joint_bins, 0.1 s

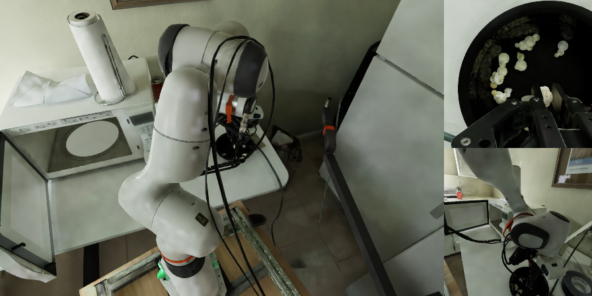R joints -62 26 11 -124 -2 142 22, 339 -400 53, -5 15 -99, 96 30 0, 18. Camera -275 27 862, 58 -34 -74, -51 -86 0

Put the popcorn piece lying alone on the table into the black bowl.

128 129 128 129 128 128 128 51
